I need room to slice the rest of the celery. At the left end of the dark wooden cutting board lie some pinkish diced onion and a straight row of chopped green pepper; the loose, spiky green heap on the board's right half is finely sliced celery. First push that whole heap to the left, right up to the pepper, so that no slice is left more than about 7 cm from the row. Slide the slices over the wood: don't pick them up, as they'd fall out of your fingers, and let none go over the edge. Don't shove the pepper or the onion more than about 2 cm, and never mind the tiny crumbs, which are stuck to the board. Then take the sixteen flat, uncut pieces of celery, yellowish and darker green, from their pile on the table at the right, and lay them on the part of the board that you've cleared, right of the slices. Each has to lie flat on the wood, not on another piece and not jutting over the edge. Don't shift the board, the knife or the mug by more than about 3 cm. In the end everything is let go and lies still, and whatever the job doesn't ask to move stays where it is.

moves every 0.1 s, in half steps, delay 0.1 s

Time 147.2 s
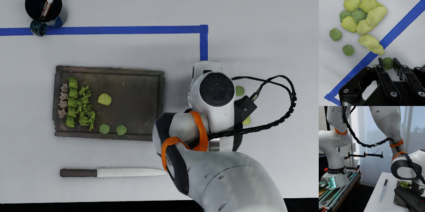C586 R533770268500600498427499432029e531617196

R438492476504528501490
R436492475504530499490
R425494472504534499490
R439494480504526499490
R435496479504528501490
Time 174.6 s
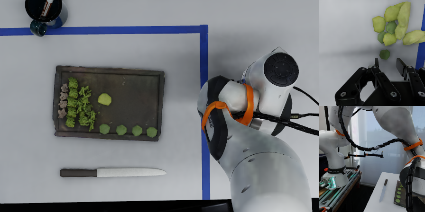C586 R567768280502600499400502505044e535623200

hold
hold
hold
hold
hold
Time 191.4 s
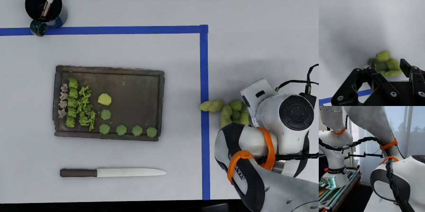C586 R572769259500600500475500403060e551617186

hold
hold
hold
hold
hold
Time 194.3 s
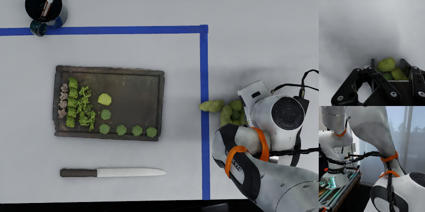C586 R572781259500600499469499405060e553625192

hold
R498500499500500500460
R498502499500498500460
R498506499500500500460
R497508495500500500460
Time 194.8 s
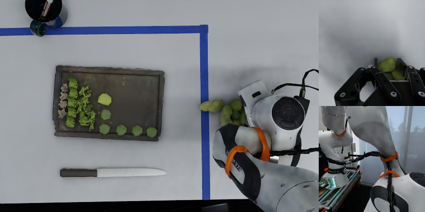C586 R572781260500600500469500405042e553625192

R500500500
hold
hold
R500500500500500500514
R500490500
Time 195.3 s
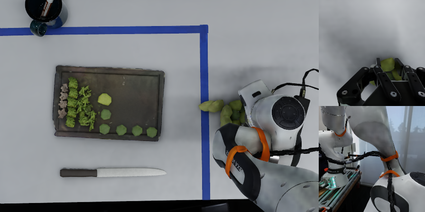C586 R572781260500600500469500405037e553625192

R500480500
R500462500500500500494
R499446498499500502487
R482434497499512502488
R465428493498524501500
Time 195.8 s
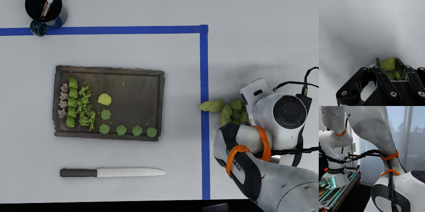C586 R573778261501600501469501405038e553624192

R432440491497534503500
R406454488497538503500
R411466485495530505500
R407474484495528503500
R411478485495528503500
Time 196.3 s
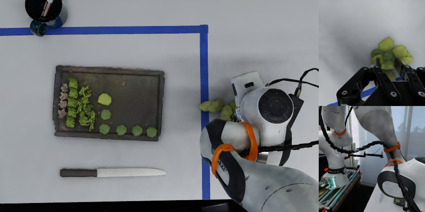C586 R562772264501600501452502412038e546619191

R409482484498530501500
R405482485498530501500
R402482489498532501500
R406480490500532500500
R407480492500532500500
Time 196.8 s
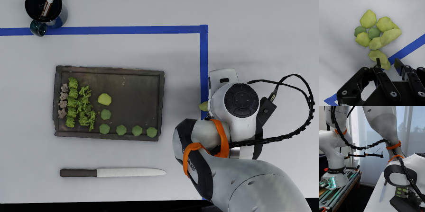C586 R545772266500600500438500422038e538618194

R407482492500532500500
R407482492500530500500
R407482492499530502500
R407482492499532502500
R411482493499532502500
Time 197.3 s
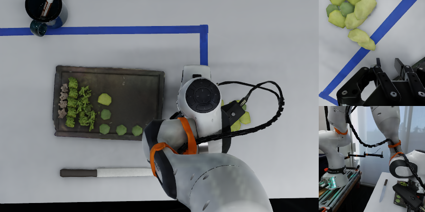C586 R524772268500600500423500436038e526617197

R411484493500532500500
R410486495500532500500
R412488498500530500500
R411490501500530500500
R410492505499532502500
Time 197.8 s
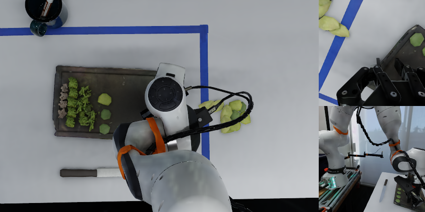C586 R508771269501600500414500449038e517617198

R412496506499532502500
R412502506498534501500
R416508505498534501500
R431510505496530501500
R444514502496530501500
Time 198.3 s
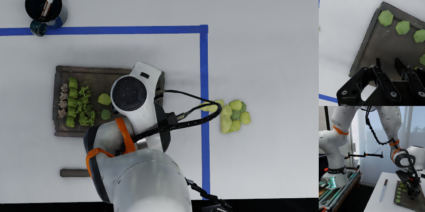C586 R491771271500600502406501466038e508617198

R456514503496530501500
R465514501494530500500
R476510498494522500500
R480512497494524500500
R485512496494526500500
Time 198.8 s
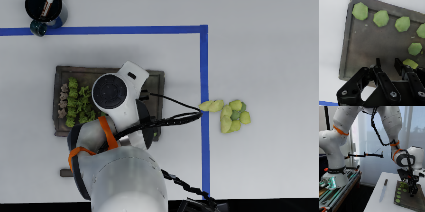C586 R482773272500600502402500482038e502620199

R485514494494528500500
R487516495494520500500
R489518493496512501500
R494516492496506501500
R498516493496504501500
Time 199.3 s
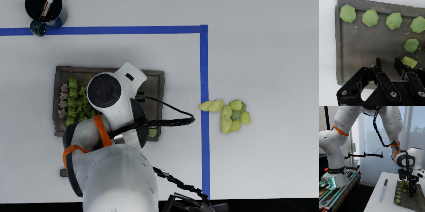C586 R480775272500600502400500493038e500622200

R499512496
R499510496
R497508495
R497506495
R497504495
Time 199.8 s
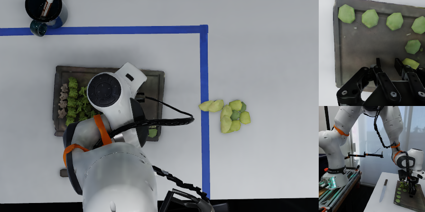C586 R480777272500600501400501493038e499623201

R497502495
R497502495
R499502496
R499502496
hold
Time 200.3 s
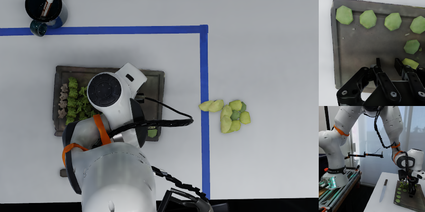C586 R479777272500600501400500495038e499623201

hold
hold
R502486499498498499510
R502474499498500499510
R501462498498500499508
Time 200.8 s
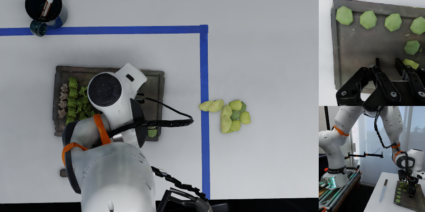C586 R479777272500600500400500495044e499623201

R501452498
R502446494
R502442492
R503454490
R502466486
